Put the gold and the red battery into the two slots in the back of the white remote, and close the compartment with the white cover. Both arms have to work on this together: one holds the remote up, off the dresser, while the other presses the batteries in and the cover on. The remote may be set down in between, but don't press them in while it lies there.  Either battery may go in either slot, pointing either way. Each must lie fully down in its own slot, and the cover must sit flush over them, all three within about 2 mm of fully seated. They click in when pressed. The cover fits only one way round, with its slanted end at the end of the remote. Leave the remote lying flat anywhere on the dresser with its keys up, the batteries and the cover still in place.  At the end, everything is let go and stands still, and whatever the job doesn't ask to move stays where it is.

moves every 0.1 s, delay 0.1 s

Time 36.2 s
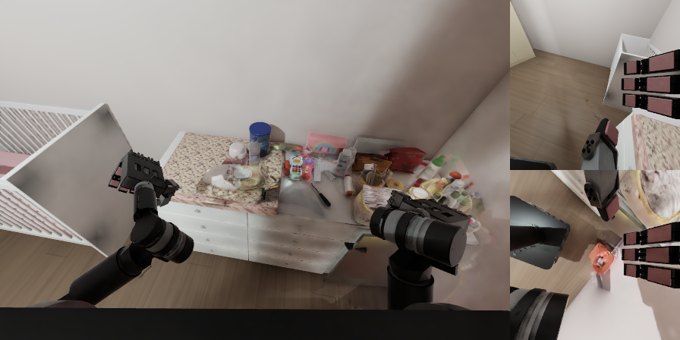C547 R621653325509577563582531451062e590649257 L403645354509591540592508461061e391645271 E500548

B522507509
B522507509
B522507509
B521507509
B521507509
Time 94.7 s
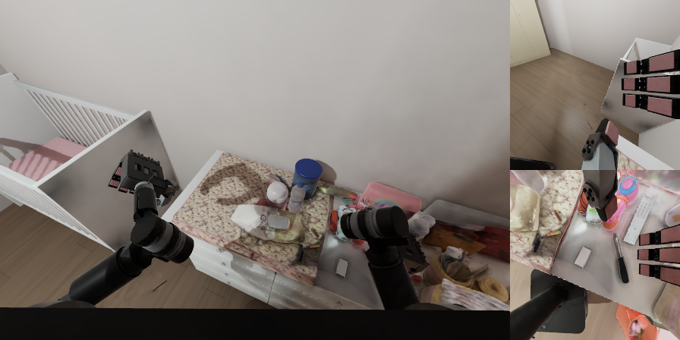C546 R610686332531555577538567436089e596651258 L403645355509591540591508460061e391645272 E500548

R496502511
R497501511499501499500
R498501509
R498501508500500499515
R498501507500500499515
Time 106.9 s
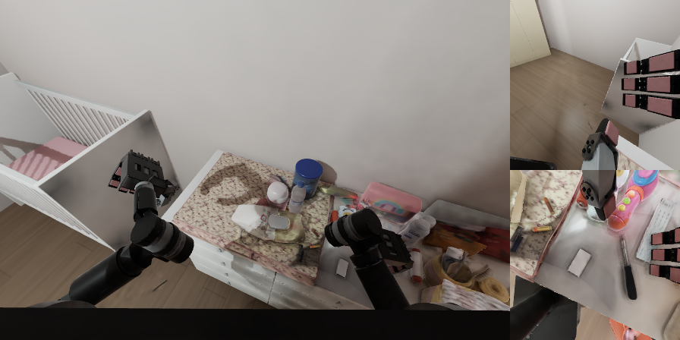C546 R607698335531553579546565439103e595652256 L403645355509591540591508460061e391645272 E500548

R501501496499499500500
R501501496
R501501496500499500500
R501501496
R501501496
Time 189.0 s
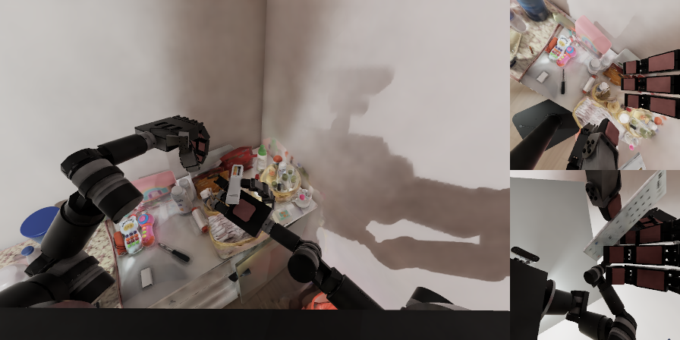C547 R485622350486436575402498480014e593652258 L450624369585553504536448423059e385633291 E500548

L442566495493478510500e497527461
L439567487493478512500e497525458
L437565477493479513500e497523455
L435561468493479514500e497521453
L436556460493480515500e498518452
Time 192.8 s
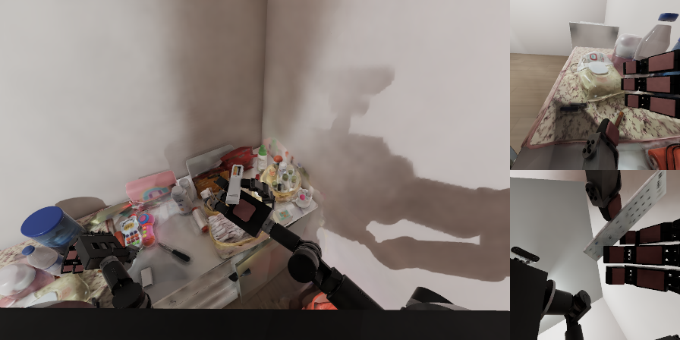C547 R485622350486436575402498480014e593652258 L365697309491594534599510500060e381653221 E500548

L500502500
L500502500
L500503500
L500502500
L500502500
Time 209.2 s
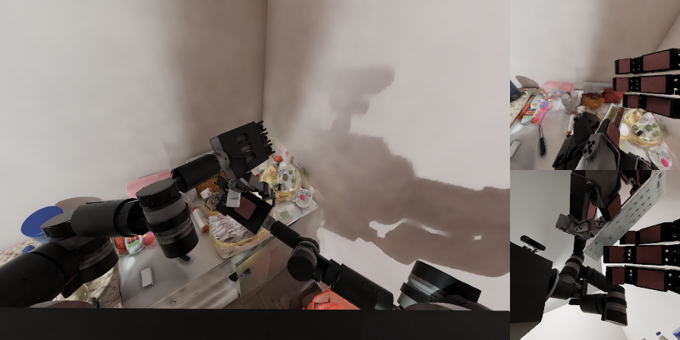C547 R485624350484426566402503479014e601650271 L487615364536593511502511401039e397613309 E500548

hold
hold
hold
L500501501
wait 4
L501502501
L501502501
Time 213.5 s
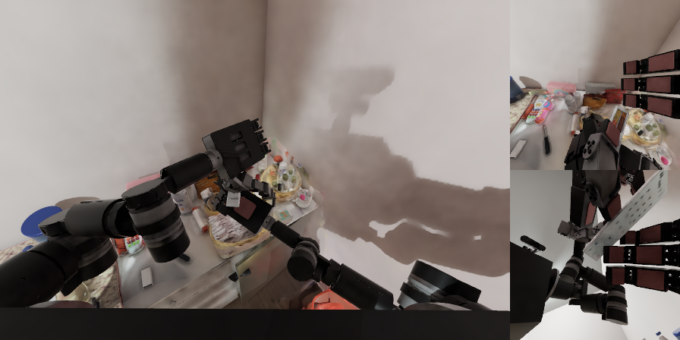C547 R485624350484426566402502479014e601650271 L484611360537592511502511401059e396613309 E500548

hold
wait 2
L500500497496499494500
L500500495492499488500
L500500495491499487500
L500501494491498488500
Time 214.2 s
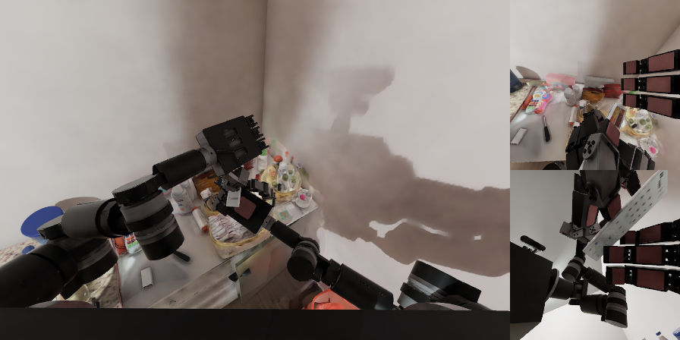C547 R485624350484426566402502479014e601650271 L484611359548588504504503400059e394615308 E500548

L500501494491498488500
L501500495491499488500
L500500497495499493500
L499501497496499493500
L500501496494499491500
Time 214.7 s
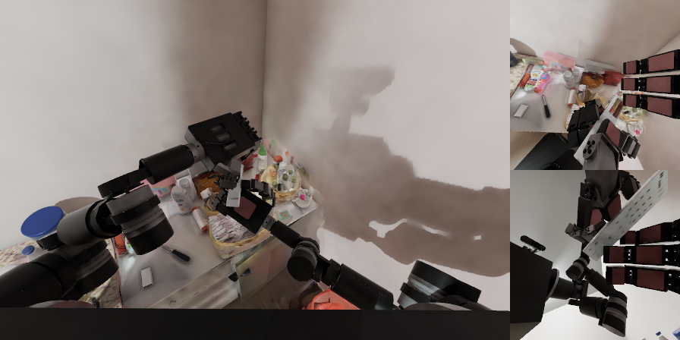C547 R485624350484426566402502479014e601650271 L485611356564576494505487401059e393621304 E500548

L500501497494499493500
L500500497495499493500
L500500497495499492500
L500501497495499493500
L499501498496499495500
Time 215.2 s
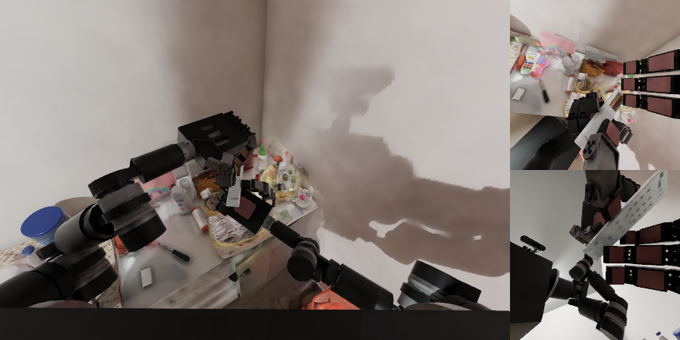C547 R485624350484426566402502479014e601650271 L485611354575565488505476403059e391625300 E500548

L500501498497499495500
L500501498496499495500
L500501498496500495500
L500500498497500495500
L499501498497499495500
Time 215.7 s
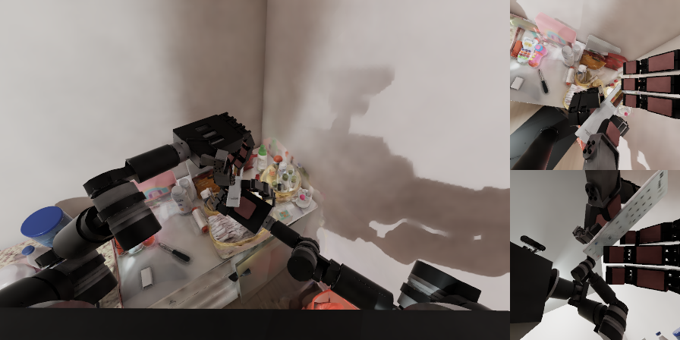C547 R485624350484426566402502479014e601650271 L485611353581556484503469405059e391629297 E500548

L500502498498499497500
L500503499
L500502500
L500502500
L500503500
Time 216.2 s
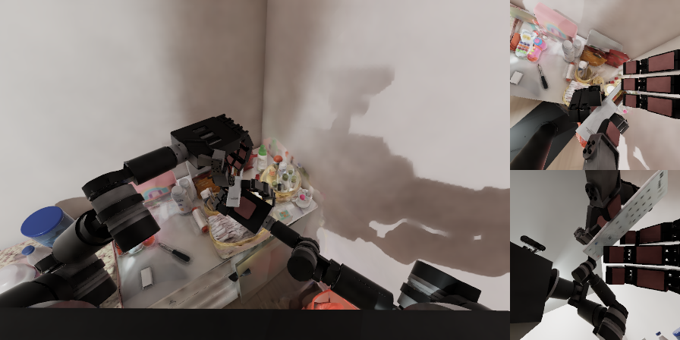C547 R485624350484426566402502479014e601650271 L485612352584552484503467406059e391631295 E500548

L500503500
hold
hold
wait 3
L500501501
L499502501
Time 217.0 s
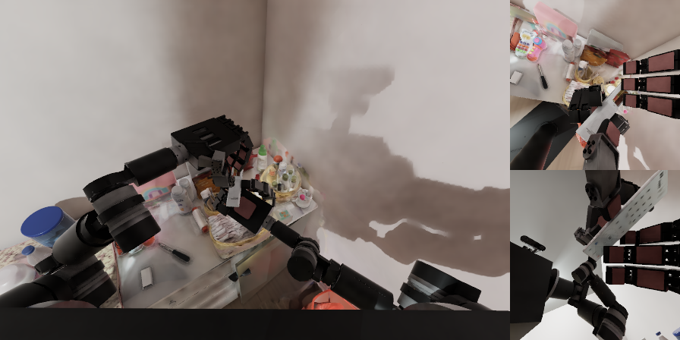C547 R485624350484426566402502479014e601650271 L485613353584552484503467406059e390631294 E500548

L499502501
L499502501
L499502501
L500503501500501501500
L500502501
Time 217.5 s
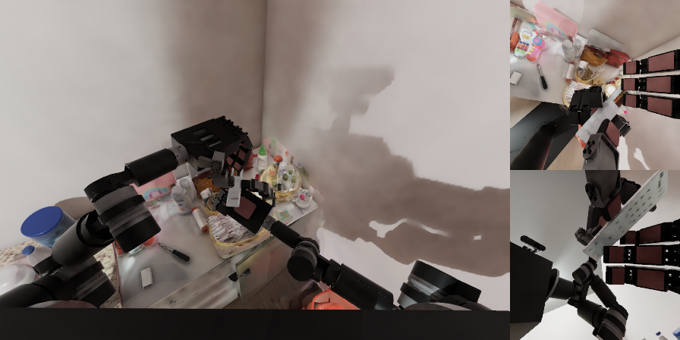C547 R485624350484426566402502479014e601650271 L484614353584552484503467406059e390631294 E500548

L500501501
L500502500
L499503500
L500503500
hold
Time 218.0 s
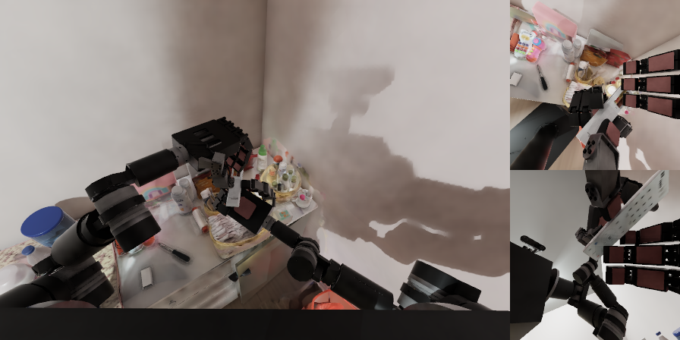C547 R485624350484426566402502479014e601650271 L484615353583553483502467406059e389631294 E500548

hold
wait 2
L500495500
L500490500
L493481509
L485473517
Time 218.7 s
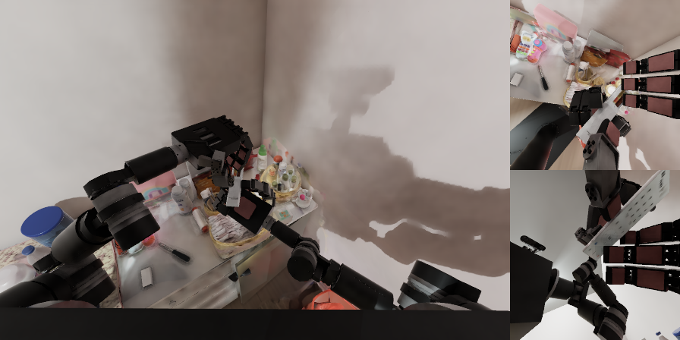C547 R485624350484426566402503479014e601650271 L484613353583553483502467406059e389630295 E500548

L490483512
L498496503
L500500500
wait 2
L502504500
L504507501
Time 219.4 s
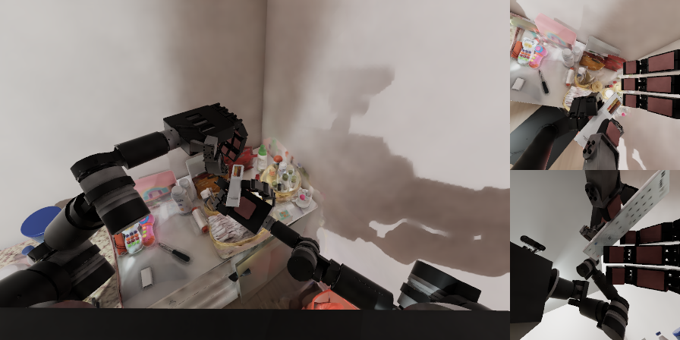C547 R485624350484426566402503479014e601650271 L481607357583553483502467406059e387625300 E500548

L504507501499500500500
L504506500
L504506500
L503506501499500499500
L503505501
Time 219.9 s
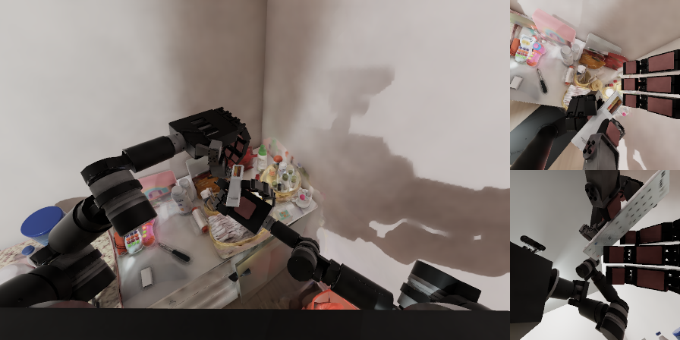C547 R485624350484426566402503479014e601650271 L483610358583553483502466406059e388627298 E500548

L502504500
L502504500
L502504500
L502503500499500500500
L502503500
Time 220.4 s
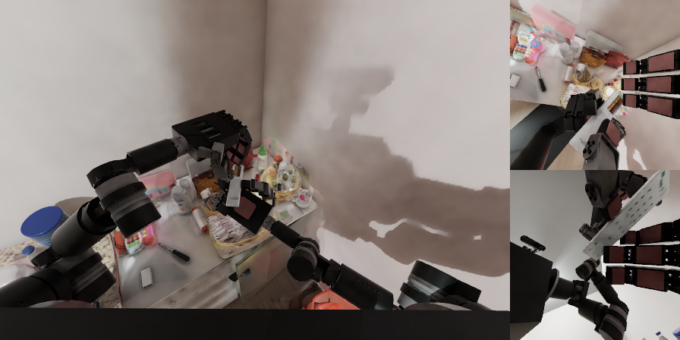C547 R485624350484426566402503479014e601650271 L484612358584552482502465406059e389628297 E500548

L502502501
L502502501
L501502500
L500502500
L500502500
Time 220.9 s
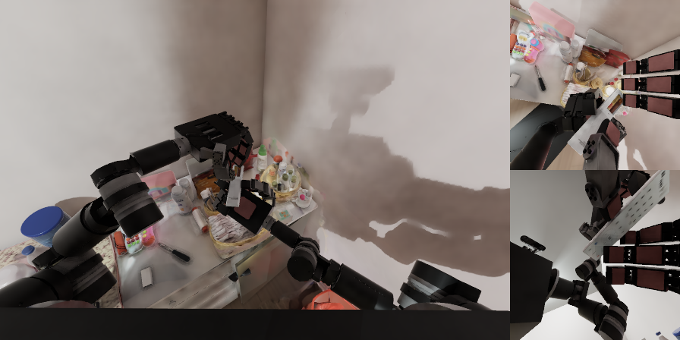C547 R485624350484426566402503479014e601650271 L485613358584552482502465406059e389629297 E500548

L500502500
L500503500
hold
L500502500
L500502500
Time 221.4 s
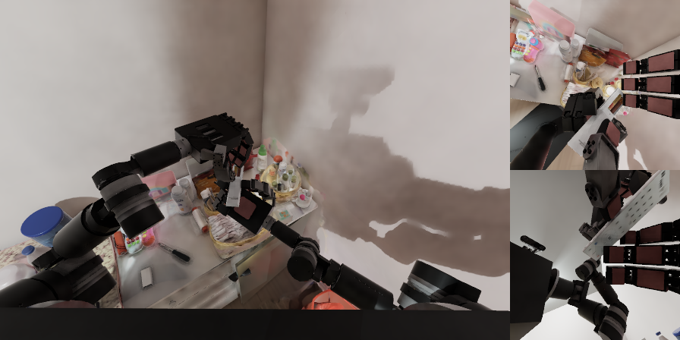C547 R485624350484426566402503479014e601650271 L485614358584552482502465407059e389629296 E500548

hold
L500502500
L500503500
L500502500
hold
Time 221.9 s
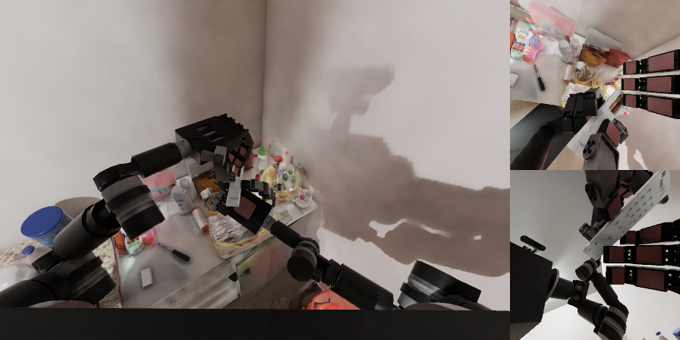C547 R485624350484426566402503479014e601650271 L485615358584552482502465406059e389630295 E500548

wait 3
L500496500
L500491500
L490480503
L481472506
L488483505
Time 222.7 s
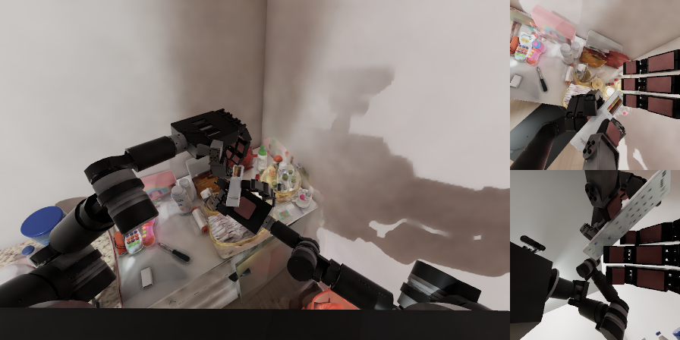C547 R485624350484426566402503479014e601650271 L482610359583552482502464407059e388627299 E500548

L497496502
hold
hold
L496498500500500500515
L493496501500500500515
L492495501
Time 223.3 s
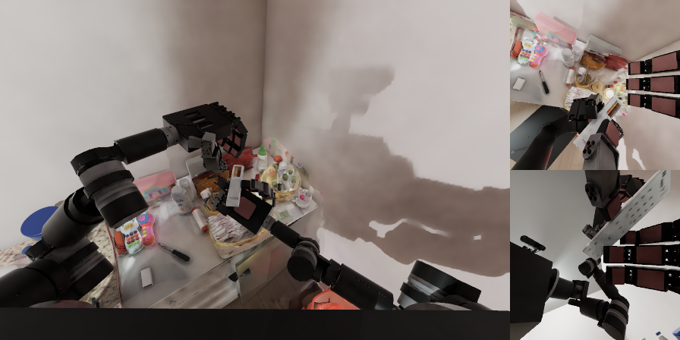C547 R485624350484426566402503479014e601650271 L479606360583552482502464407072e385624301 E500548

L492496501
L493497501
L494497501
L496498501
L496498500500500500514
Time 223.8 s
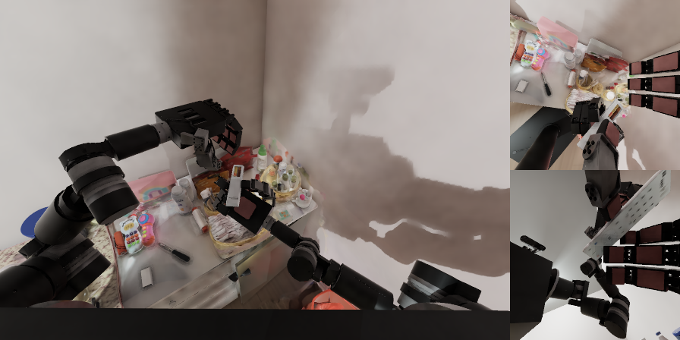C547 R485624350484426566402503479014e601650271 L475604360583552482502464407073e383623302 E500548

L496498500500500500514
L496498501
L496498501
L497498500
L497498500
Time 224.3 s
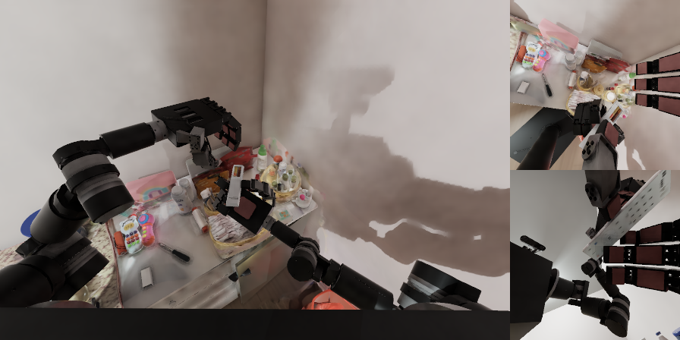C547 R485624350484426566402503479014e601650271 L473603360583552482502464407087e381622302 E500548

L497498501
L497499501
L498499500
L498499500
L498499500
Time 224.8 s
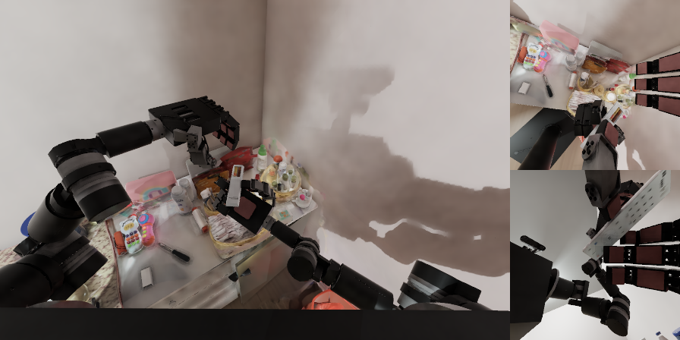C547 R485624350484426566402503479014e601650271 L472603360583552482502464407087e380622303 E500548

L498499500
L498499501
L497499501
L497498500
L498498500
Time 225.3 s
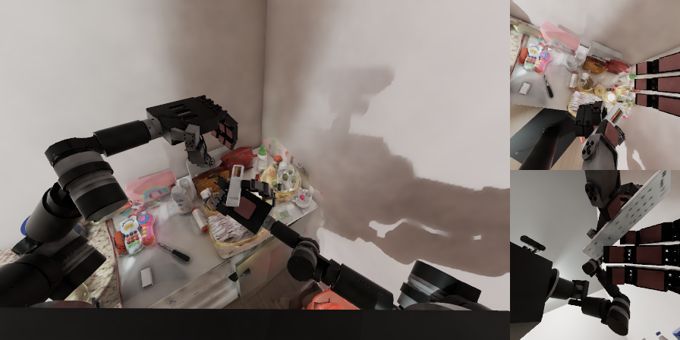C547 R485624350484426566402503479014e601650271 L471602360583552482502464407087e379622303 E500548

L498499501e504502499
L498499500e504502499
hold
hold
hold
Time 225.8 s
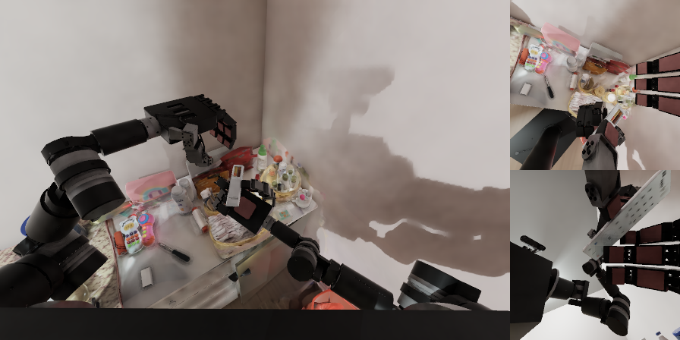C547 R485624350484426566402503479014e601650271 L470602360583552482502465407087e378622302 E500548

hold
L488505508500496502500e494500500
L456517527500485506500e479500497
L419527543501473510500e464499492
L394527546503466512500e455498488
L388519537505466512500e454497486
L402510524505472510500e461496486
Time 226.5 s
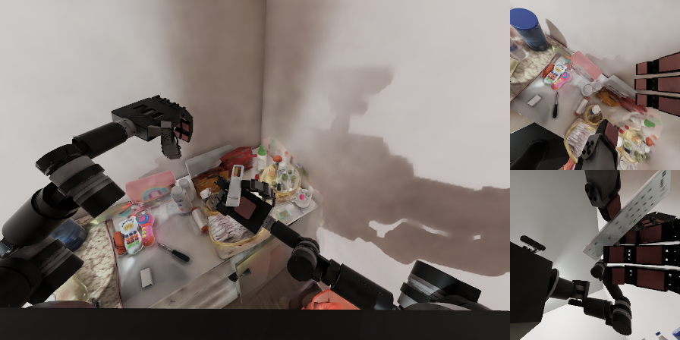C547 R485624350484426566402503479014e601650272 L431611378574564520547471417087e365621299 E500548

L438504512504483506500e475497490
L477501503502494503500e490499496
L496501500
hold
hold
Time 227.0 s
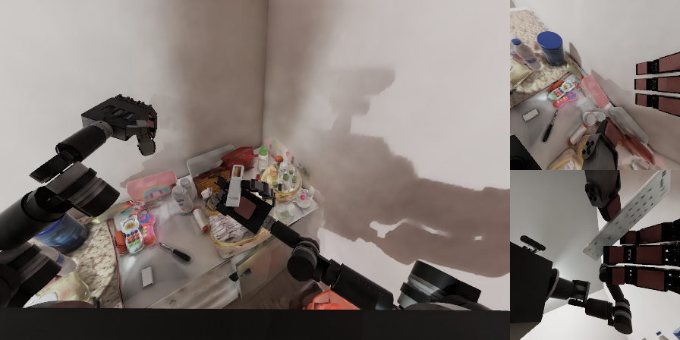C547 R485624350484426566402503479014e601650271 L409613383563568537566479428087e355621295 E500548

hold
L499504500e500502499
L495514499499497501500e499506494
L489528496498494503500e499510489
L484540493498493505500e497516482
L480550489497492506500e496519476
L478557484497492508500e496521472
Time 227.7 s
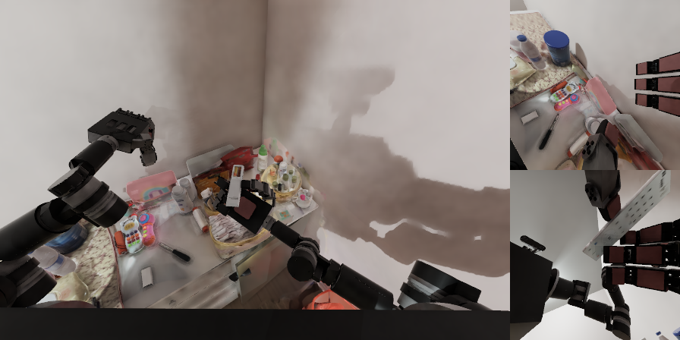C547 R485624350484426566402503479014e601650271 L404627381556572541573481435087e354626289 E500548

L477563477498492510500e495523466
L478566469498493511500e495523462
L481567462498495512500e495521458
L485565455499497512500e495519456
L489562448499500513500e494517453
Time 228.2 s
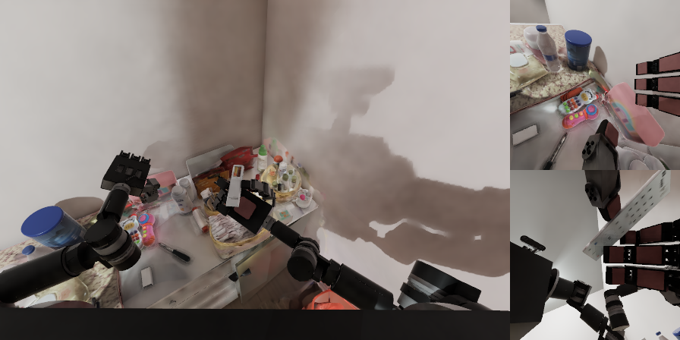C547 R485624350484426566402503479014e601650271 L393661365535582546584495445087e351637269 E500548

L494558443500502513500e495514452
L500553440500505511500e495510452
L505547437500508510500e494506452
L509540435500509508500e495503455
L513534436499510506500e496501459
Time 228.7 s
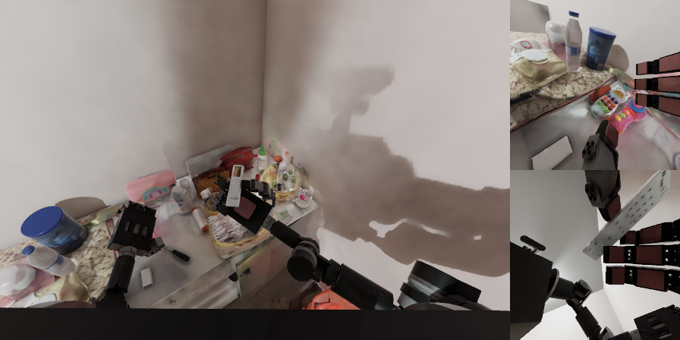C547 R485624350484426566402503479014e601650271 L392689333521587545578513438087e349643244 E500548

L514528440499510505500e496499463
L514522446499509503500e497498469
L513516454499508502500e497497475
L510511466499506502500e498497481
L506506480499504500500e499498489
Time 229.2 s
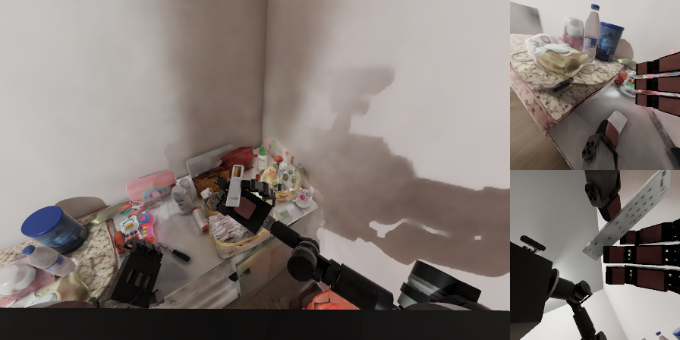C547 R485624350484426566402503479014e601650271 L400701305522589541565518426087e347642227 E500548

L502502493e498499496
hold
hold
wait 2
R501500507500501499500e497500499
R504497524499501496500e495497504
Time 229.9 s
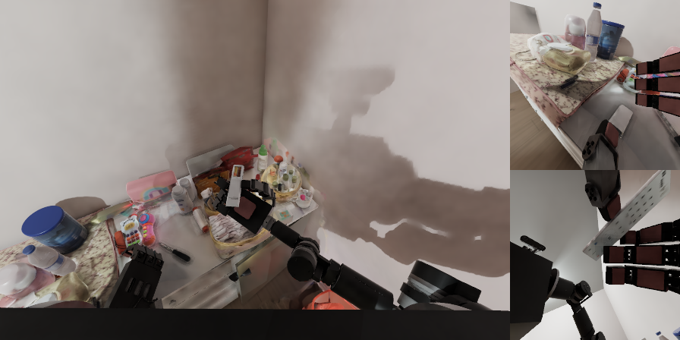C547 R485624350484426566402503479014e601650271 L401702301523589539563517424087e346642224 E500548

R508492540499501493500e495493512
R514484547498500494500e493491515
R517478542498498497500e494489517
R515478530500497499500e496490516
R511483518e498493510
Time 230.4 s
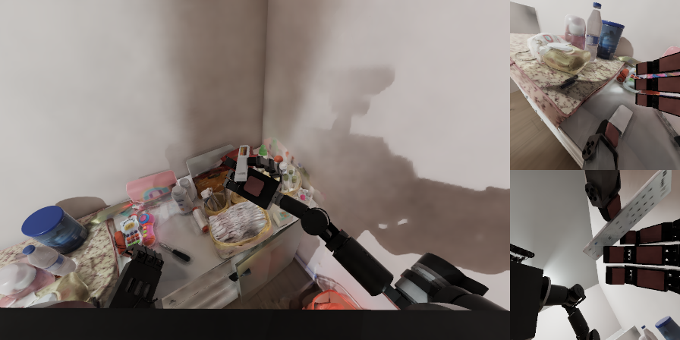C547 R491617370475429566403513477014e598645278 L401702301523589539563517424087e346642224 E500548

R505493507e499498503
hold
hold
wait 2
R498503498500499499500e501500501
R494509493499496498500e501500501
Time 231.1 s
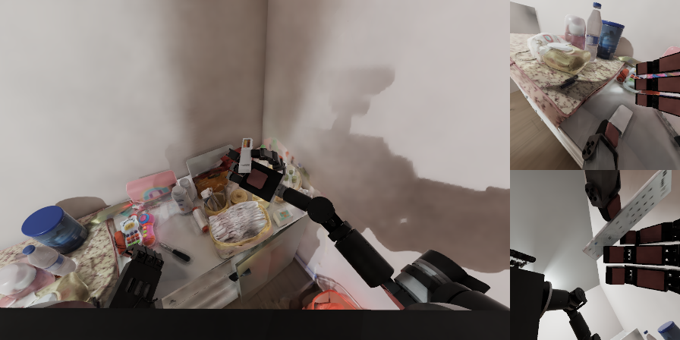C547 R492614373475429566404512476014e597644280 L401702301523589539563517424087e346642224 E500548

R489516486497492497500e501499501
R485520479495488496500e501499502
R482523470495485495500e500499502
R483523462495482496500e500499502
R487521454495479497500e501499502
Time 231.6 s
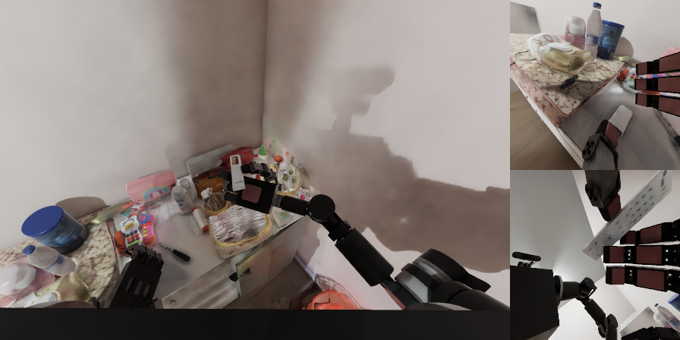C547 R485625360455437563413517454014e598644281 L401702301523589539563517424087e346642224 E500548

R492515448496478499500e501499502
R498509444497477501500e501499503
R505502442497476503500e501498503
R512496443498476506500e501498503
R519491447500478508500e500498503
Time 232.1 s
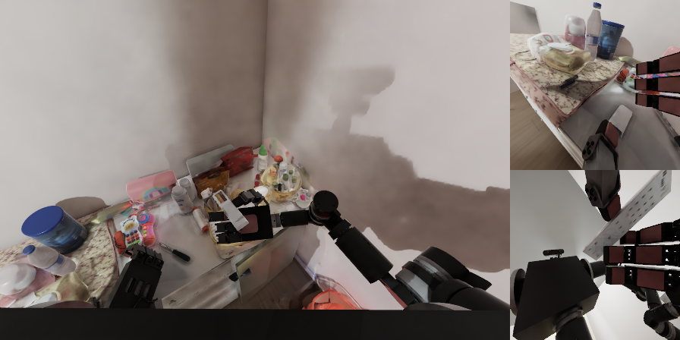C547 R484630328432438539442512419014e598643282 L401702301523589539563517424087e346642224 E500548

R524487453500480509500e501499502
R527486459500482509500e501499502
R528487467500484509500e501499502
R525489475501488509500e500499502
R519492483501492506500e500500501
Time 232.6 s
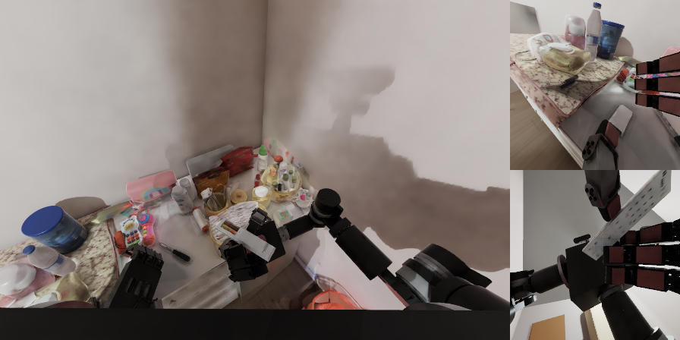C547 R498623305434426514473506404014e599642284 L401702301523589539563517424087e346642224 E500548

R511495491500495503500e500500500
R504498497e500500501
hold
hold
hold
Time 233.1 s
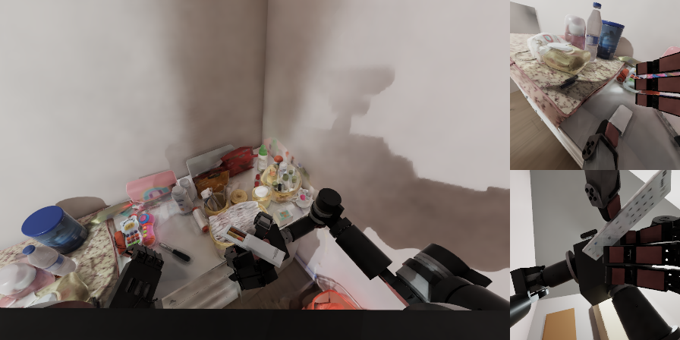C547 R502621301437423510479505402014e599642284 L401702301523589539563517424087e346642224 E500548

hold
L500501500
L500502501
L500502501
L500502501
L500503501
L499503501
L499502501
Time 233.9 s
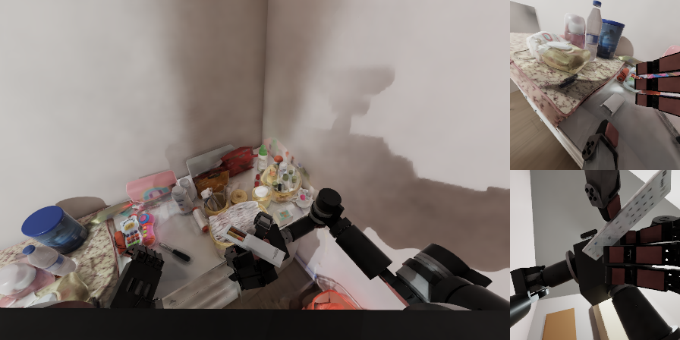C547 R502621301437423510479505402014e599642284 L401703302523589539563517424087e347642224 E500548

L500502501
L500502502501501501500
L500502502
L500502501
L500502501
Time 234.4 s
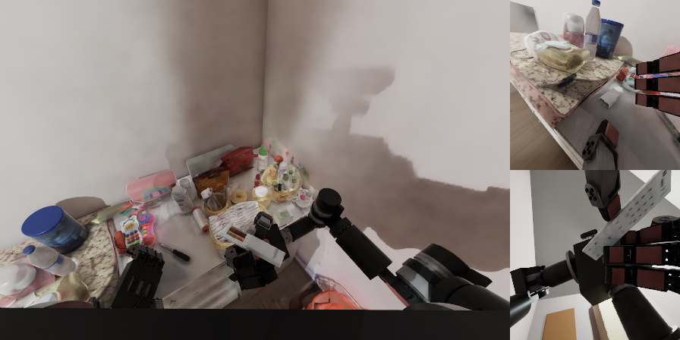C547 R502621301437423510479505402014e599642284 L401704302523589540562518424087e347642225 E500548

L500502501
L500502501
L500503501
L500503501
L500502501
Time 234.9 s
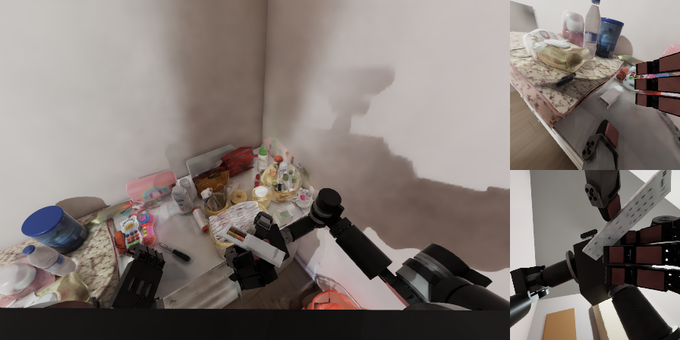C547 R502621301437423510479505402014e599642284 L401705303523589540562518424087e347642226 E500548

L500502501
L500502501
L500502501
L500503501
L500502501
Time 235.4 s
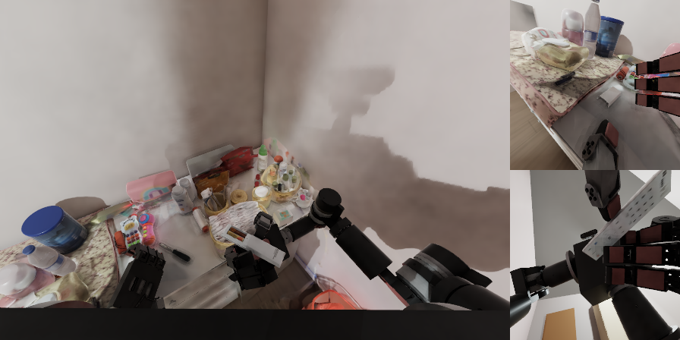C547 R502621301437423510479505402014e599642284 L400706303523589540562518424087e347642226 E500548

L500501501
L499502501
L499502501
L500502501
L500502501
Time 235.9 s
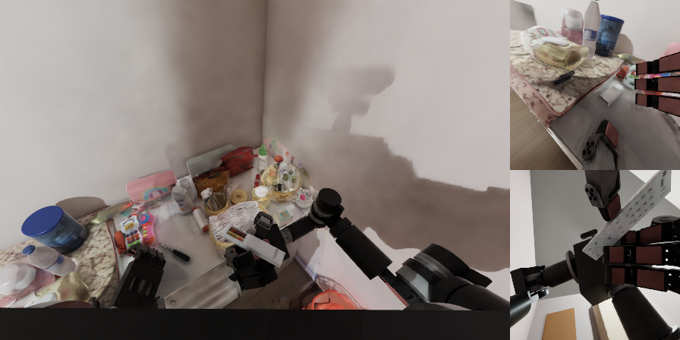C547 R502621301437423510479505402014e599642284 L400707304523589540562518424087e347642226 E500548

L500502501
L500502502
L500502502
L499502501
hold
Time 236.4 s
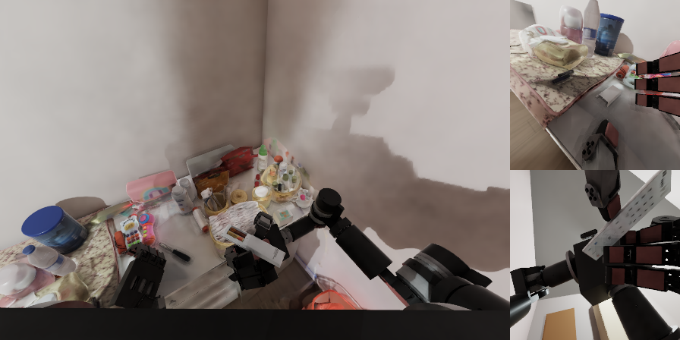C547 R502621301437423510479505402014e599642284 L400708305523589540562518424087e348643227 E500548

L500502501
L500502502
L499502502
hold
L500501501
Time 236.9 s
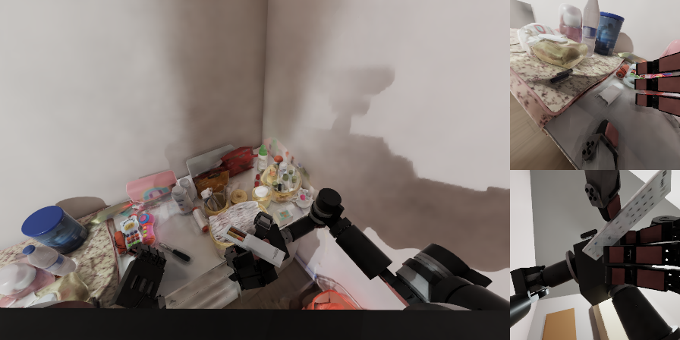C547 R502621301437423510479505402014e599642284 L400709305523589540562518424087e348643227 E500548

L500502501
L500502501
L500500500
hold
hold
